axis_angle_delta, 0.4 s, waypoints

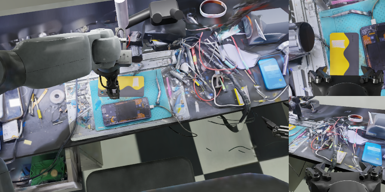R 294 -451 85, 75 31 -59, 38 -93 -1, 89. L 491 18 14, 3 -10 -99, -99 16 -4, 89. Camera 114 -9 958, 32 -6 -94, -17 -98 0

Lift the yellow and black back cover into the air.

left position: 0.0 0.0 -0.3; rotation: 0.42 -0.25 -0.87 0.3
